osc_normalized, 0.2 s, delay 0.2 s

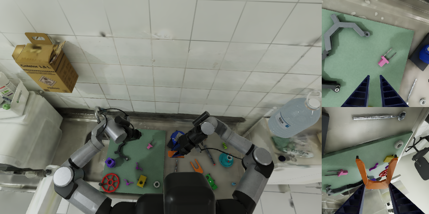R 313 -13 146, -33 60 -73, -92 -2 40, 43. L 406 202 149, 20 -25 -95, 11 -95 28, 20. Camera 58 50 1170, 48 0 -88, -2 -100 -1

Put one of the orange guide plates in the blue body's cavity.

[0.037, -0.115, -0.045, 0.021, 0.073, -0.081, 1.00, 0.000, 0.000, 0.000, 0.000, 0.000, 0.000, 0.62]
